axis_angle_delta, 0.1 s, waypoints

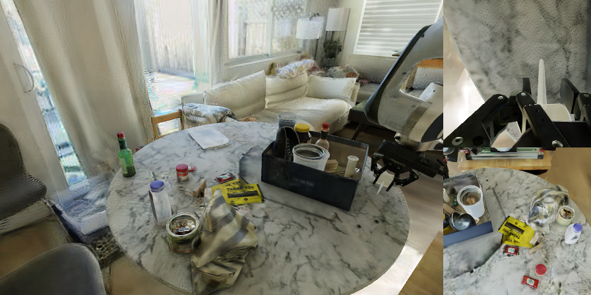R 325 -308 30, 20 1 -98, 97 14 20, 39. Camera 111 525 526, 71 -54 -46, -62 -79 -2

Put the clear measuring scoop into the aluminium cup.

position: 0.0 -0.1 -0.5; rotation: -0.30 -0.58 0.76 0.2; gripper: 3.9
